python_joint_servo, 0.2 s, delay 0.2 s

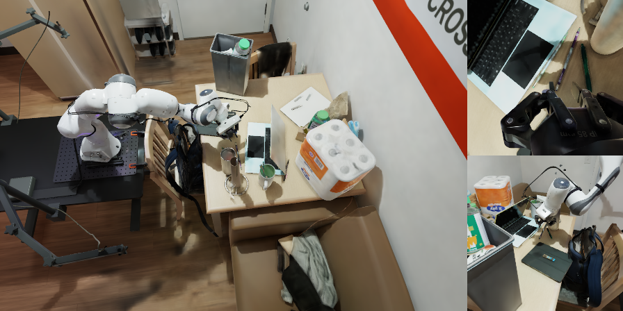R joints -29 44 30 -101 -72 146 -63, 722 -46 101, 36 -26 -90, -89 -39 -24, 36. Camera 608 -884 1504, 6 46 -89, 99 -13 1
arm.servo_j([-0.509, 0.769, 0.532, -1.765, -1.256, 2.551, -1.092])
arm.gripper.move(0.036)

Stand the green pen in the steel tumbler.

arm.servo_j([-0.457, 0.743, 0.485, -1.838, -1.313, 2.459, -1.121])
arm.gripper.move(0.028)
